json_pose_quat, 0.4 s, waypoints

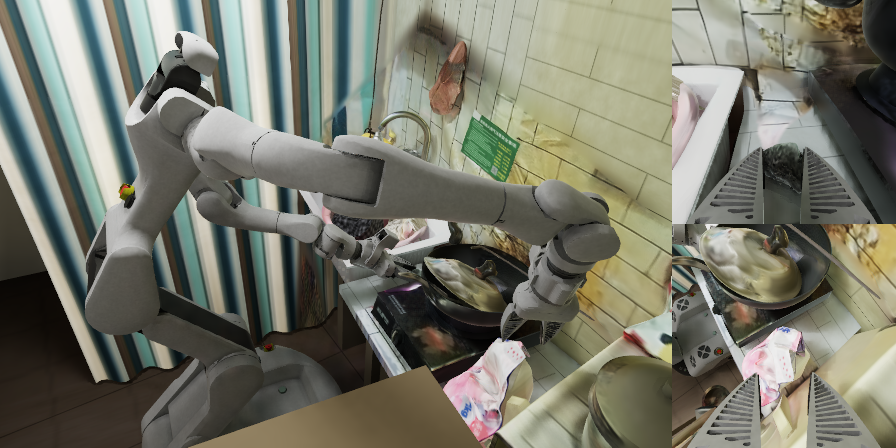R 500 -536 305, 13 23 -97, 87 -50 0, 65. L 585 -23 36, 83 -9 -56, -11 -99 0, 50. Base. Camera -94 -1000 1021, 32 76 -56, 92 -39 0
{"right": {"position": [0.500, -0.536, 0.305], "rotation": [0.067, -0.857, -0.498, -0.113], "gripper": 0.065}, "left": {"position": [0.585, -0.023, 0.036], "rotation": [0.027, 0.881, -0.050, 0.470], "gripper": 0.050}, "base": [0.000, 0.000, 0.000]}

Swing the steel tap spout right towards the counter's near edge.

{"right": {"position": [0.500, -0.535, 0.305], "rotation": [0.067, -0.857, -0.498, -0.114], "gripper": 0.066}, "left": {"position": [0.546, -0.016, 0.133], "rotation": [0.028, 0.876, -0.053, 0.479], "gripper": 0.074}}
